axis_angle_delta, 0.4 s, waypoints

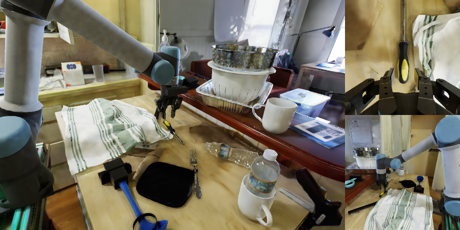R 568 33 75, 0 1 -100, -99 15 0, 36. Camera 117 -603 472, 53 71 -45, 81 -58 4

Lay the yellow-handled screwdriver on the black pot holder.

position: 0.1 0.0 -1.2; gripper: 3.6
